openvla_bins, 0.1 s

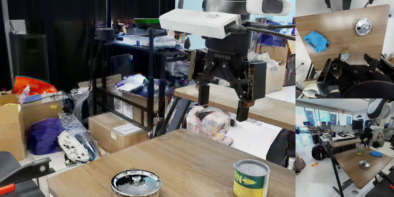R 129 25 574, -3 95 31, -57 -27 78, 84. Camera 378, 0 -95 -30

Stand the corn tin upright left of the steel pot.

134 138 134 128 129 128 254
